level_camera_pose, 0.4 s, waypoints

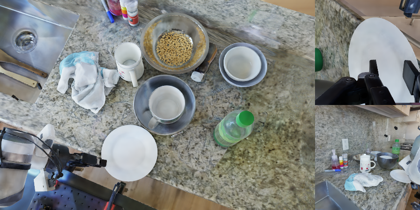R -183 917 75, 82 56 -10, -56 83 -1, 33. Camera 1145, 0 96 28, 100 0 0
R454729269582556490444583499033

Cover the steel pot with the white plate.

R451735262591541492458590491032
